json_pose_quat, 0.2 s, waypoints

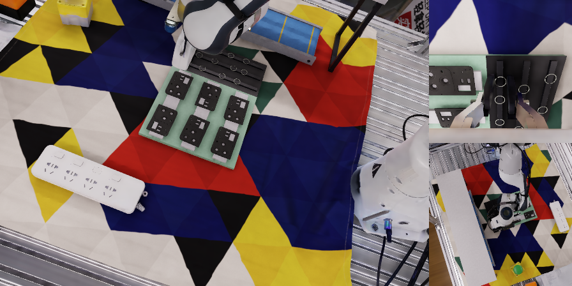R 523 -178 27, 1 -1 -100, 1 -100 1, 15. Camera 399 423 743, -1 -49 -87, -94 -30 18
{"arm": {"position": [0.523, -0.178, 0.027], "rotation": [0.003, 1.000, 0.004, 0.007], "gripper": 0.015}}

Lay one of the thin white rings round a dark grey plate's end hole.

{"arm": {"position": [0.516, -0.176, 0.047], "rotation": [0.002, 1.000, 0.005, 0.001], "gripper": 0.010}}
